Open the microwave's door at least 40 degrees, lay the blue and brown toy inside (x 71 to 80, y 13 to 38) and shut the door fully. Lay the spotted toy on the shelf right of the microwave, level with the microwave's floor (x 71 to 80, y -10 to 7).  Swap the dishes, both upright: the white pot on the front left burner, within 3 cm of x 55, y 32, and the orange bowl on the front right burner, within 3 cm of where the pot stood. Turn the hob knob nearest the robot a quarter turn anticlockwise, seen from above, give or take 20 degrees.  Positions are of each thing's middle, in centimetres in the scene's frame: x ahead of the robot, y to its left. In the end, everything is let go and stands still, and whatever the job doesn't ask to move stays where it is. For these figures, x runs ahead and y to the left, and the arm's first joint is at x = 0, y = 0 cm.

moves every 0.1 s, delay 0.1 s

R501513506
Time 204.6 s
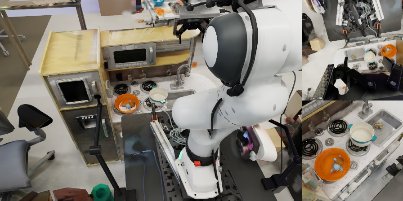C548 R543628446507600495400507500088e551552330

R503525511501499500500
R504538518502498500500
R507545521502497500500
R509547522502497500500
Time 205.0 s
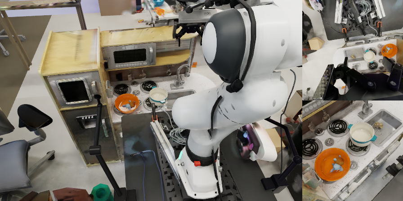C548 R542634449507600497400507499088e551551333

R508535517502497500500
R509534517502497500500
R509534518503497500500
R510539521503497500500
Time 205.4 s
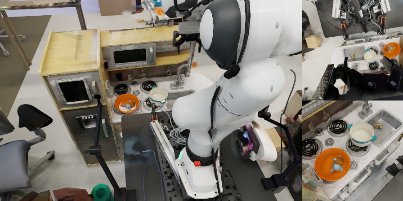C548 R543646454506600498400506498088e551549339

R509532516502497499500
R509534517502497499500
R508536519502496499500
R509540521502496500500
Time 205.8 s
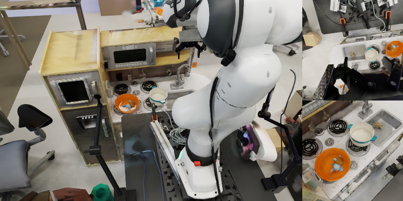C548 R545657458506600500400506496088e550548347

R508532517502497500500
R509534518502497500500
R509536519502497500500
R510541521502496500500
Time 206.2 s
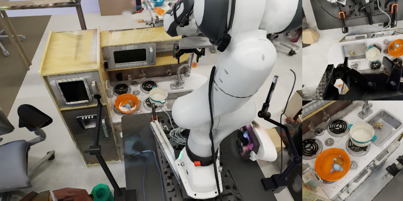C548 R546667463506600502400506495088e550547356

R509533516502497499500
R509536518502497499494
R508537519502496499494
R509541522502496500495
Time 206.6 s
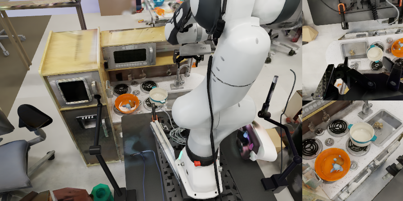C548 R547678468505600504400506493084e549548366

R508533518502497500500
R509534520502497500500
R509536523502496500500
R510540526502496500500
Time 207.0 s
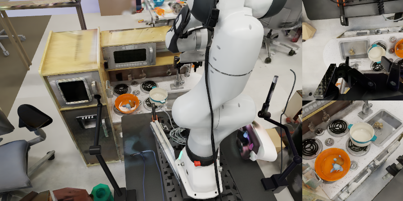C548 R548689471505600506401505491082e549550377

R509532522502497499500
R509535523502497499500
R508537525502497499500
R509541527502496500500
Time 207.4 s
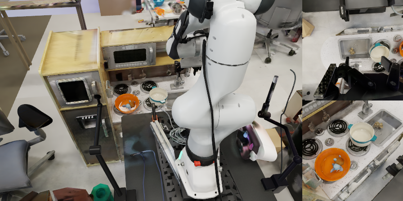C548 R549699476504600508401505489082e549554388

R508534522502496500500
R509536523502497500500
R508538524502497500500
R507542527503496500500
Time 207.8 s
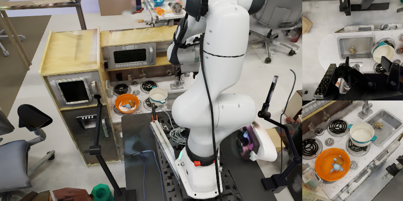C548 R551709481504599509401505487082e549560399

R506534523502497500500
R506537523502497500494
R507539525503496500494
R507543527503496500500
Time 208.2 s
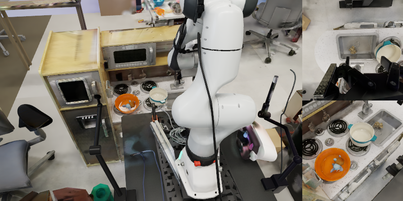C548 R552720485504599511401505485078e549567409

R506535523502497500500
R506537524502497501500
R506539525503496501500
R506543528503496501500
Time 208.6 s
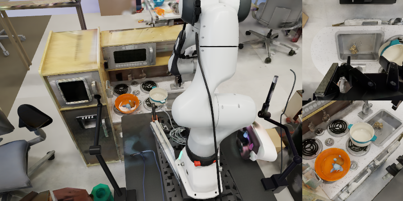C548 R554731490503599512401505484075e550575418

R504535523503496501500
R503538524503496501500
R503539525503496501500
R504543527503496501500
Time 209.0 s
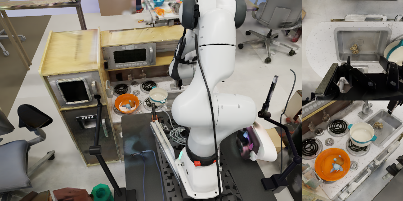C548 R555741495503599514402505482075e552585425

R503535523503497501500
R504538524503497501500
R504539525504496502500
R504540527504496502500
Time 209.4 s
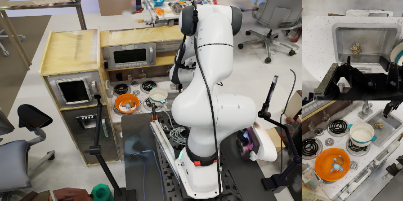C548 R557752499502599516402505480075e553595430

R503533523503497502500
R503530521503497501495
R502526520503497501495
R501522519503497501500
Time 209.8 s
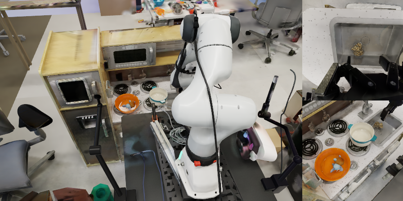C548 R558761504501599517402505478072e555605434

R501520517503497501500
R501515514503497501500
R501513513502498501500
R500511512502498501500
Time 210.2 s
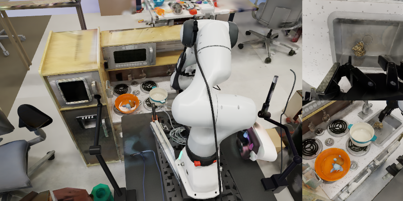C548 R558766506501598518403505477070e556610436

R500510511502498501500
R500510510502498501500
R500510509502498501500
R501510510502498501500
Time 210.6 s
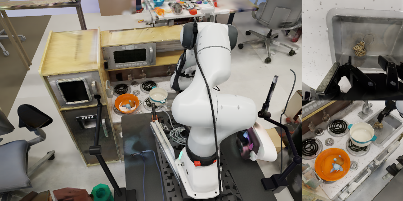C548 R558769508500598519403505477070e557613436

R500508509502498501500
R500505508
R500503507
R500502506
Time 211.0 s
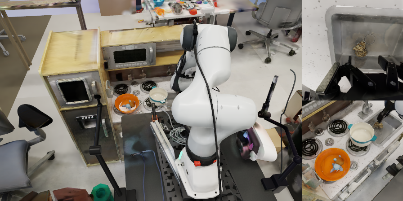C548 R559771509500598519403505477070e557615437

R499501506
R499501505
R500501504
R500501503
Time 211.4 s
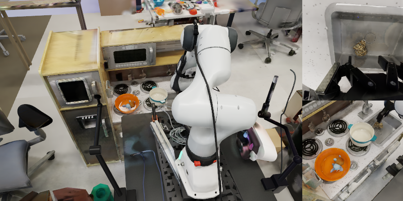C548 R558771510500598520403504476070e558616437

hold
hold
hold
hold
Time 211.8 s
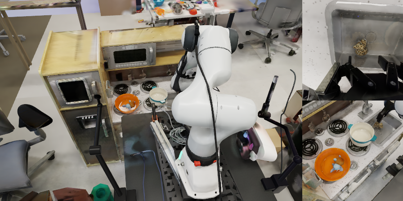C548 R559771510499598521403504475070e558617437

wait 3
R499512502
R497523506500502500500
R496534508
R496538509
R497537510
R498529510
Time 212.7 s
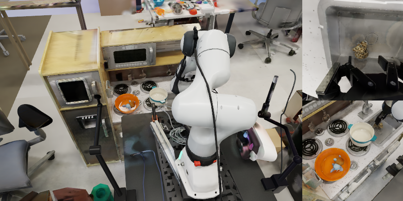C548 R558778511499598521403504475070e558624437

R498524510
R499519509
R498516507499503500500
R498514505498503500500
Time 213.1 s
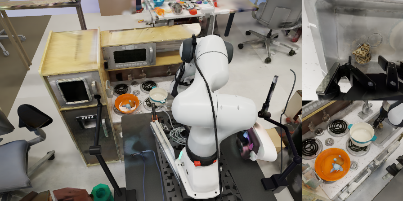C548 R558785513499598522403504475070e558632438

R498513504498503500500
R499512503498503499500
R499511502497503499500
R499510501497503499500
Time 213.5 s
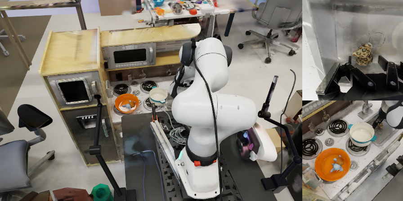C548 R557788514499597523403504475070e558636437

R499509501497503500500
R500507501497503500500
R500505500497503500500
R500504500497503500500
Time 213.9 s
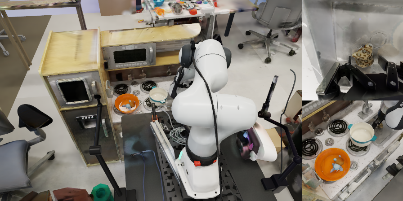C548 R557790515499597522403504475070e558638437

R500503499497503500500
R499502499497503500460
R499502498497503500460
R499502499498503500460
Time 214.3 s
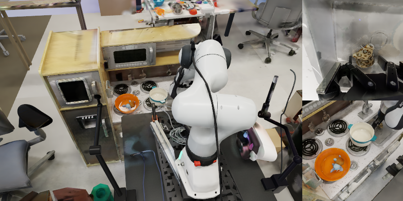C548 R558791515499598521403504476063e558638437

R498501499499502500461
R499501499499501500470
R500501499500501499480
R501500500500500499481
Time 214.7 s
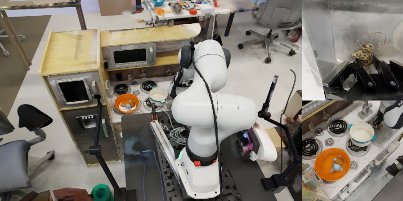C548 R557791515499598520403504477039e557638437

R502500500500500499481
R503500500500500499481
R503500500
R502500500
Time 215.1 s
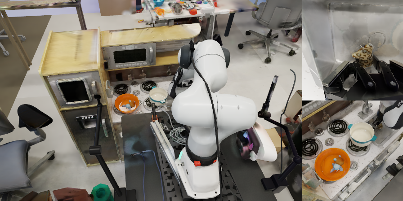C548 R557791515499598520403504478039e557638437

hold
hold
hold
hold
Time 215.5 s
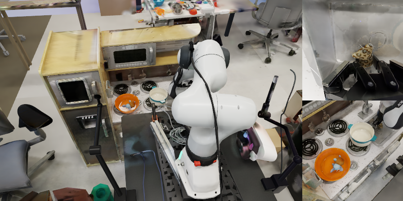C548 R557791515500598520403504478039e556638437

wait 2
R500486498
R500472496
R498448494
R496427490501500501490
R492411487502499501490
R493427484
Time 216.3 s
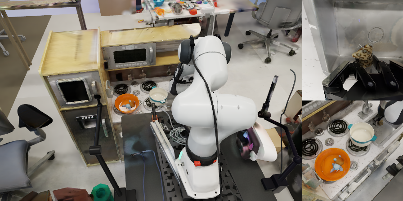C548 R557782517500598521403505478039e556630438

R490425480501499502490
R485424479503499503490
R480417480506499504490
R482434481505499504490
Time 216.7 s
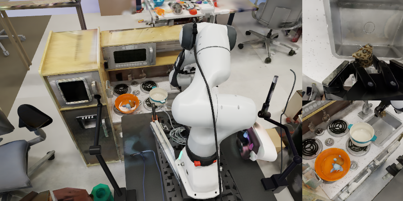C548 R556763516499597524403505478039e556612436

R479431480505499504490
R478427481507499505490
R475418483508498505490
R481434484506498505490
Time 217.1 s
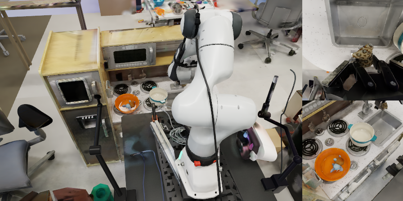C548 R551746515497596529402503479039e555597431

R481430483506498505490
R481426483507498505490
R479419484509498505490
R480423484509498504490
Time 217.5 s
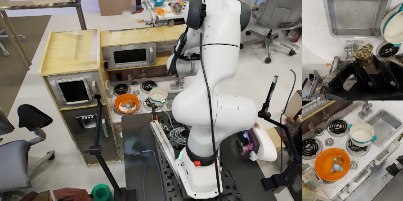C548 R546728515493593535402500479039e556584424

R482431483508498503490
R487446482506498502490
R490458483505498502490
R493470485504498501490
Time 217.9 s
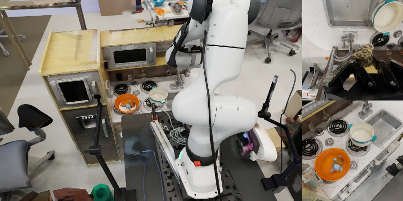C548 R541711514490591541402499478039e557573416

R494477487503498501490
R495482489503498501490
R495485490502498501490
R497487491502498500490
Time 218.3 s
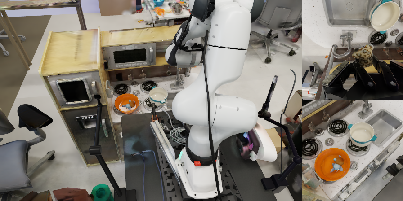C548 R540707513489590541402498478039e557570413

R497488492502498500490
R497488492502498500490
R497488492502498500490
R497488492502498500490
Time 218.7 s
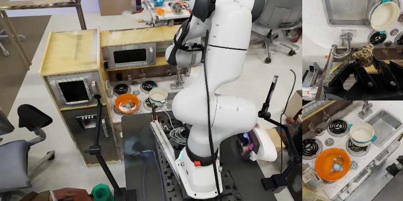C548 R540707513489590542402498478039e557570412

R499491494
R500495496
hold
hold
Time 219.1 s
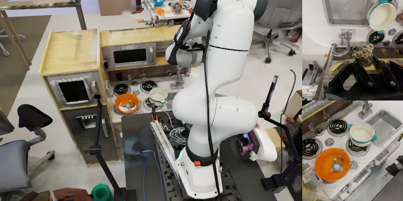C548 R540704511488590543403498477039e558568410

R499502502
R499502503
R499502503
R500502503
R500502503
R500502503
R500502503
R500502503
R500502503
R500502503
R500502502
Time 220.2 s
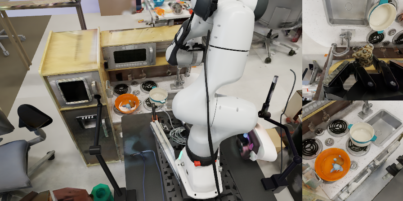C548 R540704510488590543403498477039e558567410

R500502501
hold
hold
hold
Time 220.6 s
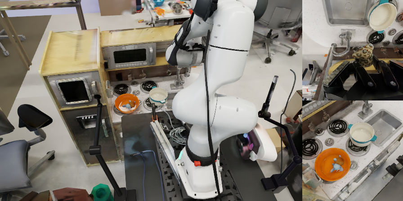C548 R540704511488590543403498477039e558568410

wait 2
R497500512504500501490
R495500525507500501490
R492502538510501502490
R490505546512501502490
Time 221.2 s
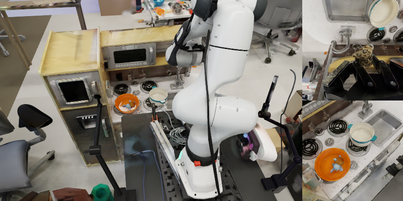C548 R539703515487587547403498477039e558570412

R491507547512501502490
R492508546511501502490
R493508543510502502490
R495506539509502502490
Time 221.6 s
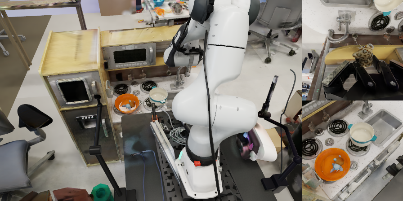C548 R536704527485581557403499476039e557576418

R496505531507502501490
R497506526506502501490
R498506522505501500490
R499506519504501500490
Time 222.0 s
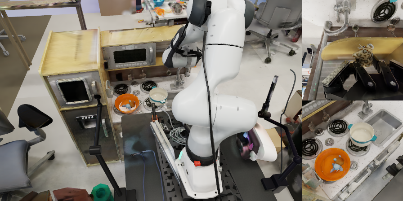C548 R534705535484576563403498477039e557583423

R499505516503501500490
R500506514
R500507512
R499507510
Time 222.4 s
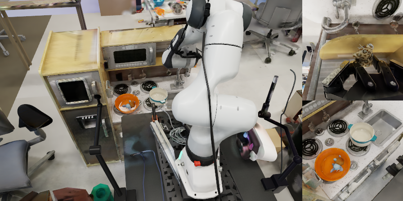C548 R534706539483574565403498477039e557586426

R499507509502501499490
R499507507
R500505506
R500504504
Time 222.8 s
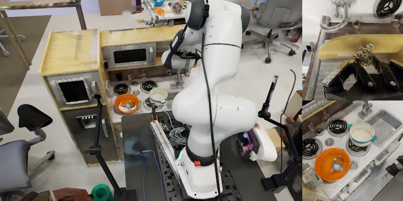C548 R533708541483574566403498477039e557588427

R501501504
R501500503
R502500503500501499527
R502501502500501499527
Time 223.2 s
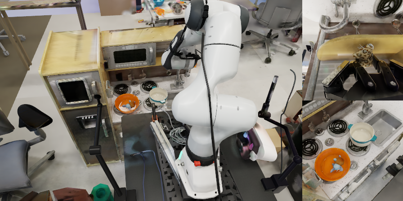C548 R533709541483573566403498477039e557589427

R501501502500501499527
R500501501500501500520
R500501501500501500511
hold
